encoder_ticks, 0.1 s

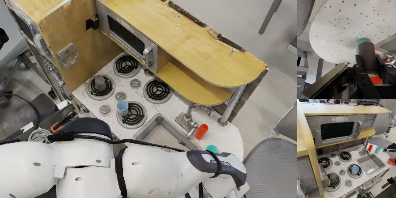R joints -41 65 1 -80 65 135 -130, 614 -355 80, 52 41 -75, -62 79 0, 27. Camera 236 -397 1149, 33 35 -88, 72 -69 0
1587,2792,2056,1134,2786,3585,564,27

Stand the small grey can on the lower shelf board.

1598,2613,2080,922,2853,3637,542,0
